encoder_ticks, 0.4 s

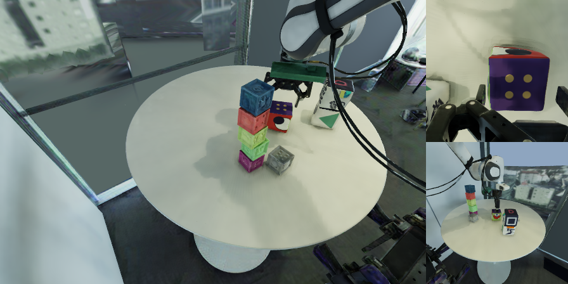R joints -6 34 0 -100 0 133 46, 666 -71 92, -1 0 -100, 75 66 0, 88. Camera 294 433 518, 59 -35 -72, -53 -85 -2
1979,2432,2051,915,2052,3556,2573,88

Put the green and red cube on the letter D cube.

1980,2472,2050,906,2055,3609,2579,88
